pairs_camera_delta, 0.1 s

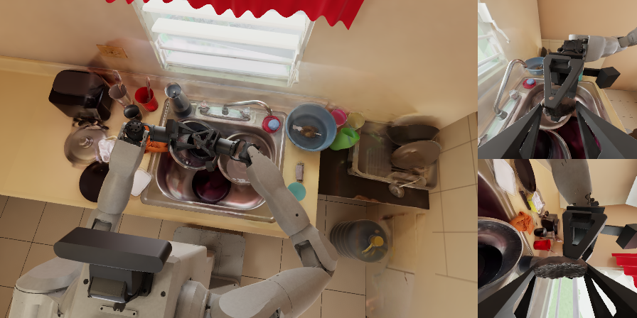R -158 -74 973, -94 -26 24, -12 -39 -91, 68. L -170 -73 957, 96 14 23, -6 95 -31, 52. Camera 1304, 0 -28 -96

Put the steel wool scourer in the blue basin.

R: position x=+0 y=+1 z=+0 rotation rx=+0.0 ry=-0.2 rz=-0.2 grip=-10 | L: position x=+1 y=+1 z=+1 rotation rx=+0.0 ry=-0.1 rz=+0.0 grip=+22
